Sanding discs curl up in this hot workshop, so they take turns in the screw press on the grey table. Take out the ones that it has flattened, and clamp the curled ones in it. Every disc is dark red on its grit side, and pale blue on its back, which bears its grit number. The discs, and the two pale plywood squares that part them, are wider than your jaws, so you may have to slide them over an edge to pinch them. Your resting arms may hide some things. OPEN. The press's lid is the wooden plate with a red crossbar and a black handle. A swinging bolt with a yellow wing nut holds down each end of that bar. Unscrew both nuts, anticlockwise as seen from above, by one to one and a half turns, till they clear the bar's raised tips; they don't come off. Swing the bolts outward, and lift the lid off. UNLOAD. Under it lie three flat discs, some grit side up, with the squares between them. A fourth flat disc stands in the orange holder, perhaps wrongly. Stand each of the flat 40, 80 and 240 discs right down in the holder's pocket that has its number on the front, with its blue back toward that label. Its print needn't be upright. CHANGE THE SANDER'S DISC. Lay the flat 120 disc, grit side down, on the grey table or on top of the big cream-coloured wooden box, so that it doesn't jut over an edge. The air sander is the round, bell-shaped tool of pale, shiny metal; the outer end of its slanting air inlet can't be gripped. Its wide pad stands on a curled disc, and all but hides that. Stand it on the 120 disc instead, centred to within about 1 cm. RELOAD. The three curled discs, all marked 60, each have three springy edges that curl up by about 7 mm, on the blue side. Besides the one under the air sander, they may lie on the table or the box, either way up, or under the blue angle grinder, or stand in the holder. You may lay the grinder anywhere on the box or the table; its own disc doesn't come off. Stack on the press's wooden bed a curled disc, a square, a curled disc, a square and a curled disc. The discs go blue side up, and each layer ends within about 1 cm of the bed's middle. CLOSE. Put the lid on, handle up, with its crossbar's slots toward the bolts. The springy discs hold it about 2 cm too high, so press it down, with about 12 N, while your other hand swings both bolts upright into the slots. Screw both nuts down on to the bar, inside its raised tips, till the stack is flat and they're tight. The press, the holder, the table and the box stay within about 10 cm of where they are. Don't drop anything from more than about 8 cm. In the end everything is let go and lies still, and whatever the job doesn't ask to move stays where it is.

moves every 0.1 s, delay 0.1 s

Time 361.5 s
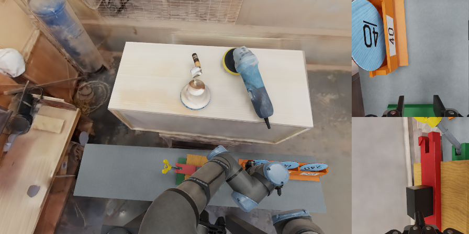C569 R518708255516550585491586451000 L572733260499600500487500401041

R505501525
R505501524500502500500
R505501523
R504501521500502500500
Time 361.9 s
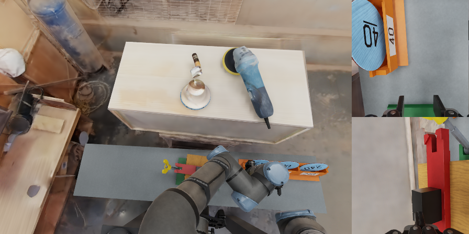C569 R518708260516550585490586451000 L572733260499600500487500401041

R503501518
R503503516
R502505514
R502506512500501500500
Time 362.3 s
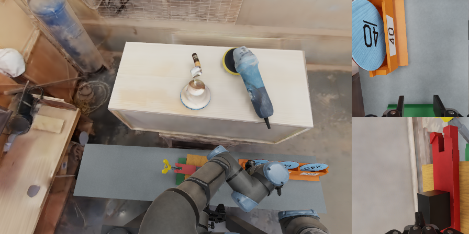C569 R519709265518550585489586451000 L572733260499600500487500401041

R502507511
R502506510
R501507507
R500507505
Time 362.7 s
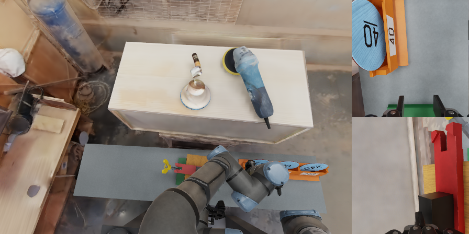C569 R520710267518550584489586451000 L572733260499600500487500401041

R500508503
R500508501
R500508501
R500507500
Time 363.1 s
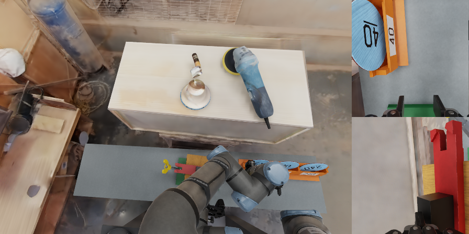C569 R520712268518550584489586451000 L572733260499600500487500401041

R500506500
R500506500
R500506500
R500506500
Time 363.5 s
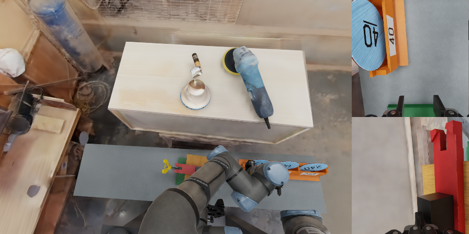C569 R520713268518550585489586451000 L572733260499600500487500401041

R500505500
R500505500
R501505500
R501505500
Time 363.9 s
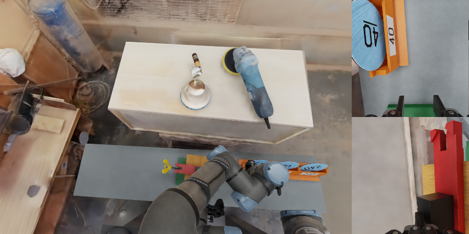C569 R520714268518550585489586451000 L572733260499600500487500401041

R501505500
R501505500
R501505500
R501504500
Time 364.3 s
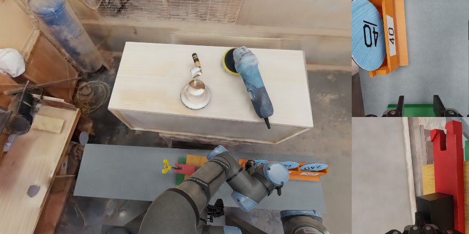C569 R520715268518550585489586451000 L572733260499600500487500401041

R501504500
R501504500
R501504500
R501503500
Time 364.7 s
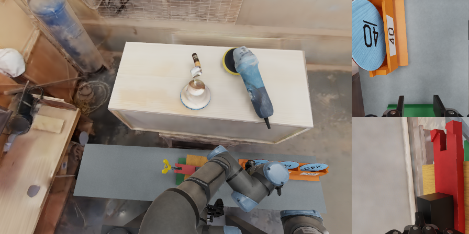C569 R520716268518550585489586451000 L572733260499600500487500401041

R501502500
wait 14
L496496500
L491492501
L487488501
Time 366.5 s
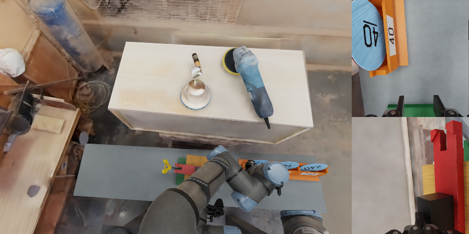C569 R520716268518550585489586451000 L572733260499600500487499401041

L487488502
L485487503
L483487503
L483488503
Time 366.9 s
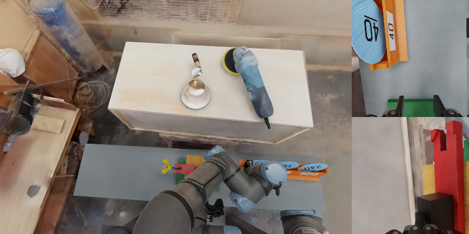C569 R520716268518550585489586451000 L569731260499600500487500401041

L482488503
L480488503
L481489503
L480490504
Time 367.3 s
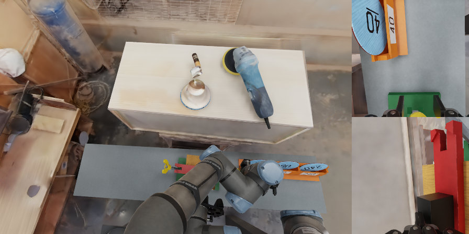C569 R520716268518550585489586451000 L565728261499600500487500401041

L479491504
L480492504
L479492504
L478493504
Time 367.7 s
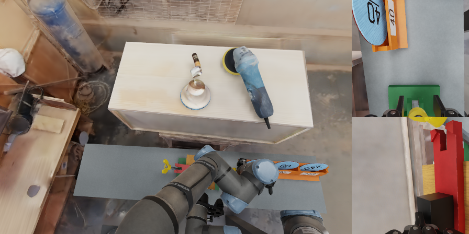C569 R520716268518550585489586451000 L561726262499600499487499401041

L479493504
L479494504
L479495504
L484496503
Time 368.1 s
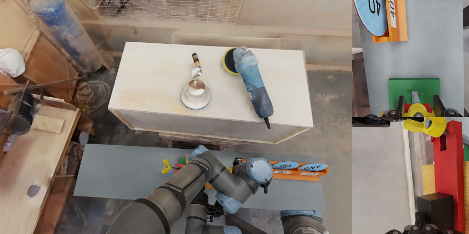C569 R520716268518550585489586451000 L556724262499600499487499401041

L485497503
L485498503
L488498502
L489499502
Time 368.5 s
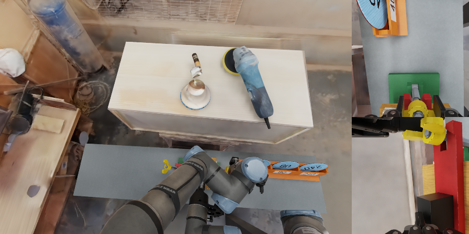C569 R520716268518550585489586451000 L552724263499600499487499401041

L490499502
L493499502
L495499502
L497499502
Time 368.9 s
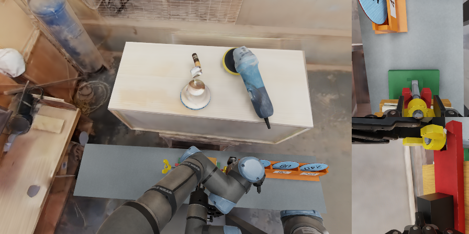C569 R520716268518550585489586451000 L550724263499600499487499401041

L498499502
L500493501
L502487501
L503482500
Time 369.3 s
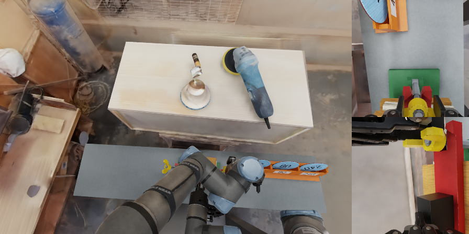C569 R520716268518550585489586451000 L549723263499600499487499401041

L504478500
L504482500
L504482500
L503483500
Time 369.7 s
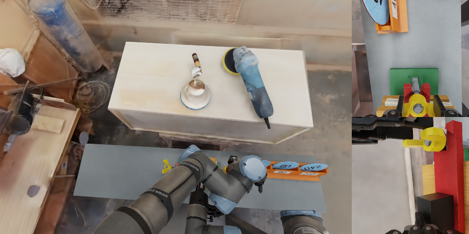C569 R520716268518550585489586451000 L550719263499600499487499401041

L502487500
L502491500
L501494499
L501497499
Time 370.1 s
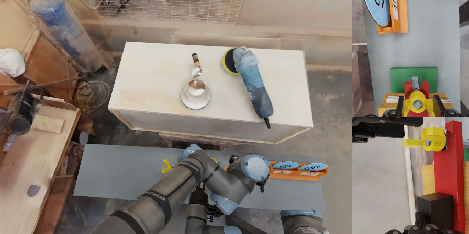C569 R520716268518550585489586451000 L550716263499600499487499401041

L501498499
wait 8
L490498508501500500500
L463493527504499500500
L423486550508498501500
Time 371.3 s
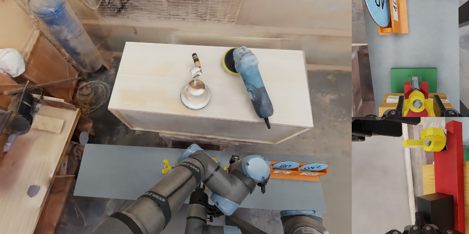C569 R520716268518550585489586451000 L550715264499600500487500401041

L377479567512497504500
L391482557510497504500
L363479556512496506500
L397485537509497505500
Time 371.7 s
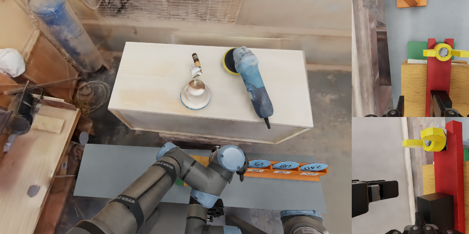C569 R520716268518550585489586451000 L528711277498600508489507401041

L374484532510496507500
L363484523510496510500
L388488515508496508500
L390489506507496509500
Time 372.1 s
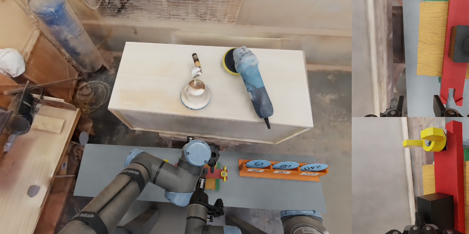C569 R520716268518550585489586451000 L498707286492598516491515402041

L414492500505497508500
L439495498503498506500
L461497498502498504500
L479499498
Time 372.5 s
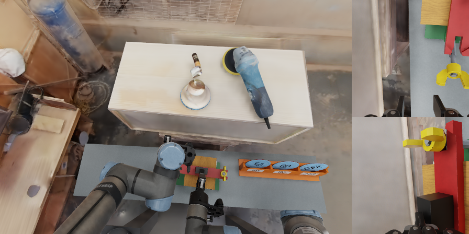C569 R520716268518550585489586451000 L475704287484597520493520402041

L489500499
L495500499
L497501499
hold
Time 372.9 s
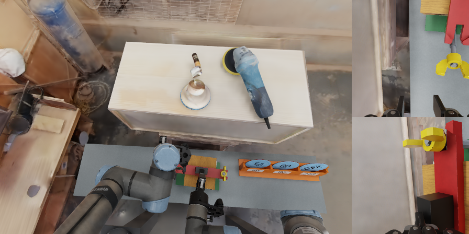C569 R520716268518550585489586451000 L473704287483596521493520402041

hold
hold
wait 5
L495521495495502498500
L485563479486505492500
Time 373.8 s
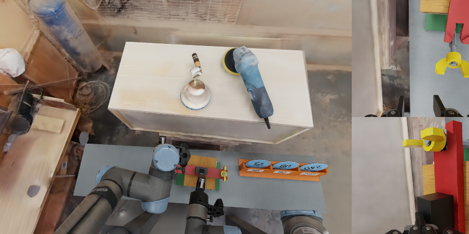C569 R520716268518550585489586451000 L473704287483596521494520402041

L477598460478508485500
L477604452477508483500
L482581459482506485500
L490551471489504490500
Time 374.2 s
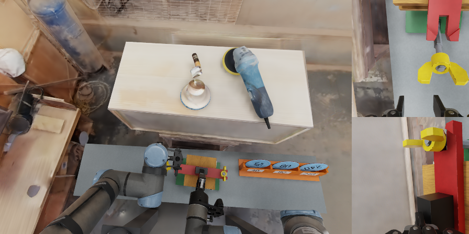C569 R520716268518550585489586451000 L468723280493599507490506401041

L495527483494502494500
L498513491497501497500
L499506496
L499502498
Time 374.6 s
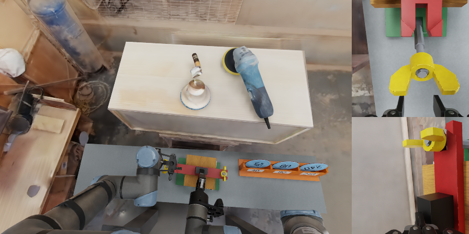C569 R520716268518550585489586451000 L466732274500600500487500401041

hold
hold
hold
hold
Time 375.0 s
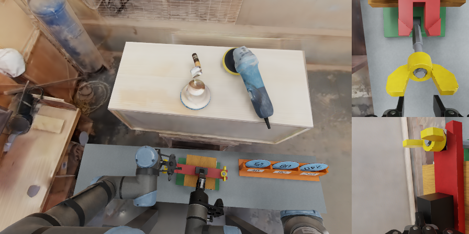C569 R520716268518550585489586451000 L466733274500600499487499401041

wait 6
L505497500
L509493499
L513489498
L513489498
L515489498
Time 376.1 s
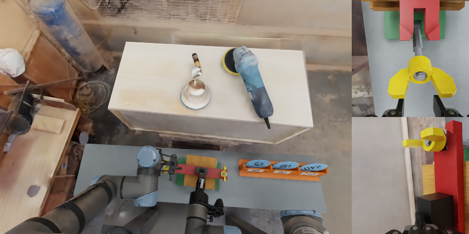C569 R520716268518550585489586451000 L468731274500600500487500401041

L516488498
L516489498
L518489497
L519489497
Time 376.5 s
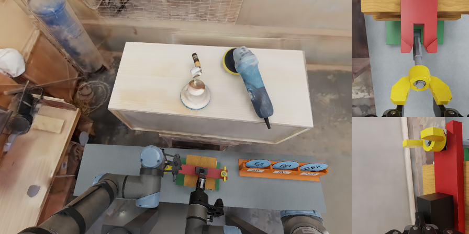C569 R520716268518550585489586451000 L472729273500600500487500401041

L518491497
L519491497
L520492497
L519493497
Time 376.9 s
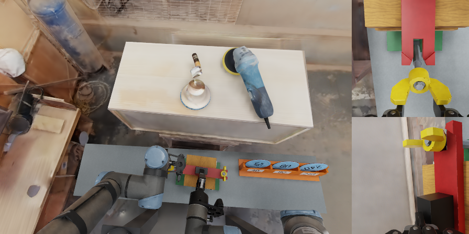C569 R520716268518550585489586451000 L476726273500600500487500401041

L521493497
L522494497
L520495497
L520496497
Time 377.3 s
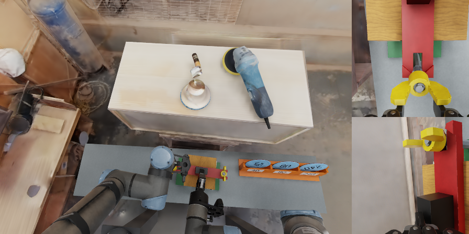C569 R520716268518550585489586451000 L481724272500600500487500401041

L520497497
L519497497
L518498497
L515499497
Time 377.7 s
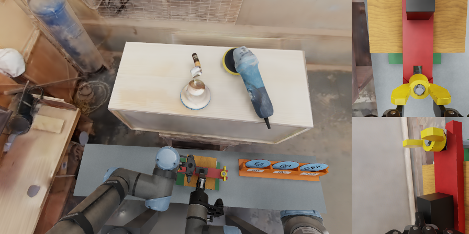C569 R520716268518550585489586451000 L486723272500600500487500401041

L513500498
L509501498
L506501499
L503501499
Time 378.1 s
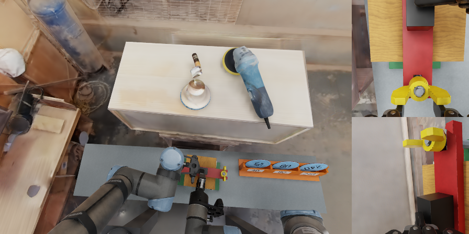C569 R520716268518550585489586451000 L489723271500600500487500401041

hold
R501499500 L501495499
R501498500 L501489499
R501497500 L502483499
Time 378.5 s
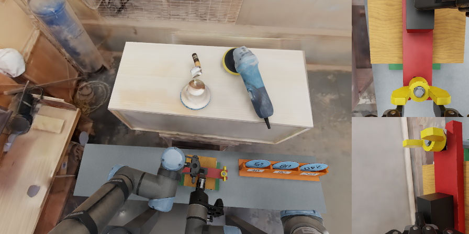C569 R520716268518550585489586451000 L489723271500600500487500401041

R501496500 L502479500
R501496500 L502478500
R501496500 L502481500
R500494497 L505485500500500500540
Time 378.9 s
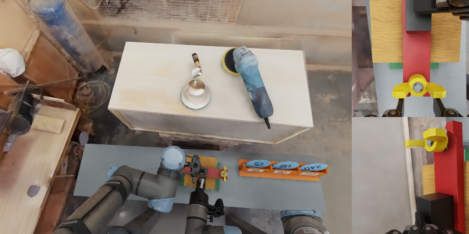C569 R520715268518550585489586451000 L490718271500600499487499401041

R499492494 L507489499500500500540
R498490492 L509492499500500500540
R498489491 L508494499500500500540
R497489491 L508495499500500500536
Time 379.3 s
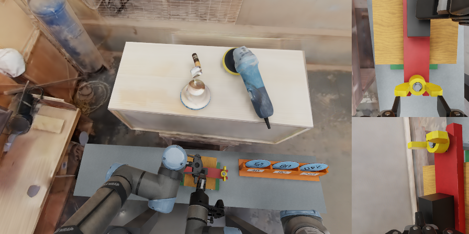C569 R520713267518550584489586451000 L491715271500600499487499401059

R498490491 L508495499500500500521
R498491492 L507496499500500500507
R498492493 L505497500500500500506
R498493493 L503498500
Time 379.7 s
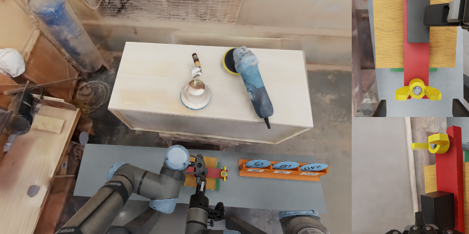C569 R520711265518550584489586451000 L493714271500600499487499401086

R498494494
R498494494
R498494494
R498495495
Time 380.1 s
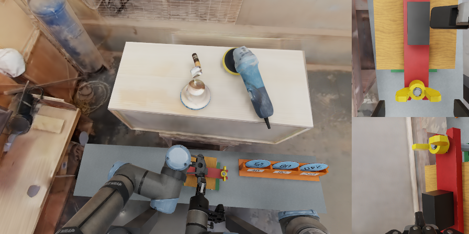C569 R519710264518550584489586451000 L494714271500600499487499401087

R498495495
R498496496
R498496497500501500540
R499496498500501500540
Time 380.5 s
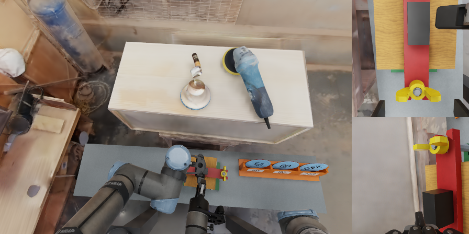C569 R519708263518550584489586451000 L494714271500600499487499401087

R499496499500501500540
R499496499500500500540
R499496499500500500538
R499496500500500500522
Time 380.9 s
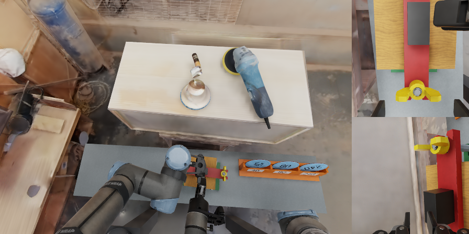C569 R519707262519550584489586451033 L494714271500600499487499401087

R499496500500500500508
R499495500500500500540
R500495500500500500540
R500495500500500500540
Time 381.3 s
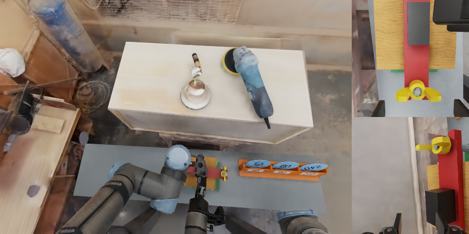C569 R519707262519550584489587451048 L494714271500600499487499401087

R500496500500500500540
R499498500500500500530
R499499500500500500514
hold
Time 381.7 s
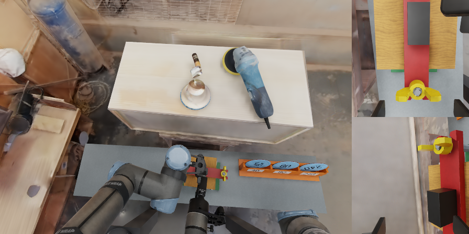C569 R519706262519550584489587451088 L494714271500600499487499401087

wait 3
R504501501498501500500
R514505504493504500500
R528511507486507500500
R542517510478511500500
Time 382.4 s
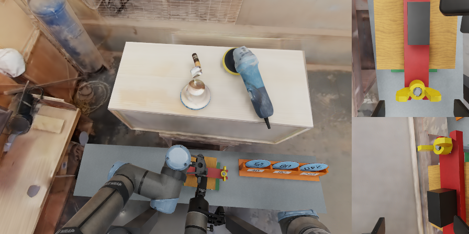C569 R520706263520552583489586449088 L494714271500600499487499401087

R552521510471512502500
R555523507465512506500
R552521504461509510500
R545516501461505515500
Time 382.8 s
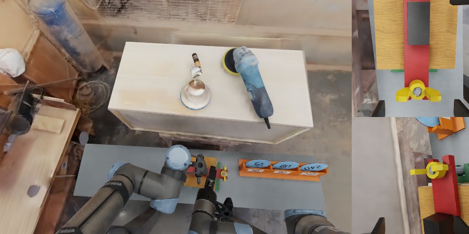C569 R531710265527569567482572433088 L494714271500600499487499401087

R535509499464501518500
R525502498470498520500
R517496499477496520500
R510494499484496516500
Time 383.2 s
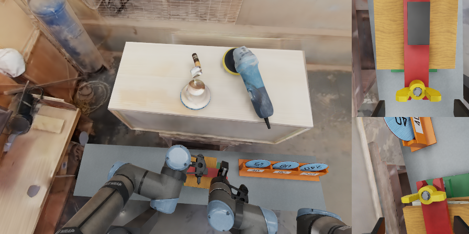C569 R540713265518589542472546416088 L494714271500600499487499401087

R506495500490497511500
R503497500494498507500
R502499499497499503500
hold
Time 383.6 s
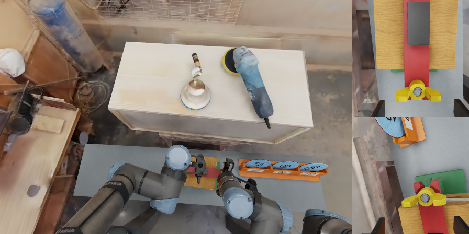C569 R542712265507594533470533411088 L494714271500600499487499401087

hold
hold
R502501499498499500500
R504504498492496499500
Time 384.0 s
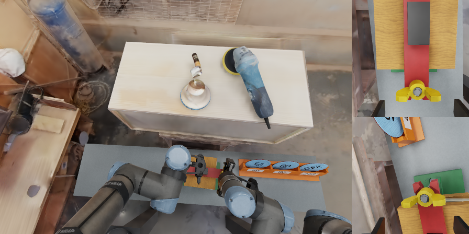C569 R542712265506595532470532410088 L494714271500600499487499401087

R507506497485492498500
R508506497477488499500
R508504497473485501500
R507501498473485504500
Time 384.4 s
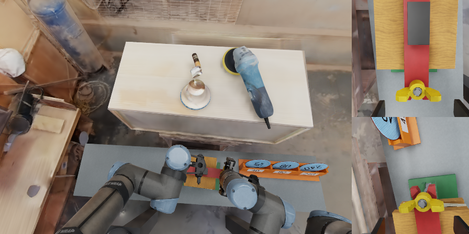C569 R544713264506597522475522406088 L494714271500600499487499401087

R505499499478487505500
R503498500485491505500
R501498500491495503500
R500499500495497502500
